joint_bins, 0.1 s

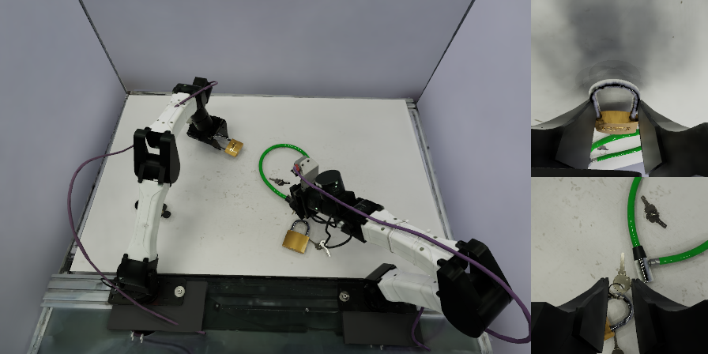R joints 38 65 31 -1 -6 1, 244 -92 108, 58 58 -57, 67 -74 -7, 24. L joints -10 151 139 -69 7 -74, 517 165 26, 14 -14 -98, 88 -43 18, 47. Camera -188 -23 925, 53 2 -85, 3 -100 -1

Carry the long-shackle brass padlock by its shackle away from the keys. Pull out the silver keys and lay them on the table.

123 121 126 124 126 125 37 128 130 130 129 128 127 106
